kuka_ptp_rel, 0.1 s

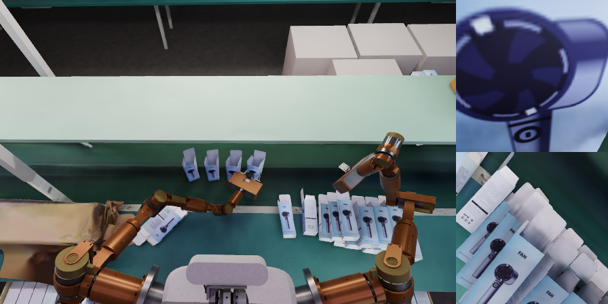R joints 151 -52 -86 -116 76 148 17, 398 -435 381, 28 0 -96, 60 -78 18, 84. L joints 25 100 24 -52 23 52 -133, 606 -110 67, 85 -47 -25, -48 -87 2, 58. Camera -95 -16 1311, 55 3 -83, 2 -100 -2

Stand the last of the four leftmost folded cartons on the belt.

L: GRIP(83.5)
